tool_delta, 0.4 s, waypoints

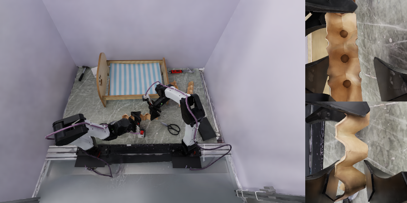R 43 896 408, -67 60 -43, -13 48 87, 42. L -35 902 396, 75 38 54, -4 84 -53, 80. Camera 974, 5 86 51, 100 -6 0

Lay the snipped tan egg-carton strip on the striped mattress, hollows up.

R500500500500500500497 L510484504505505499500
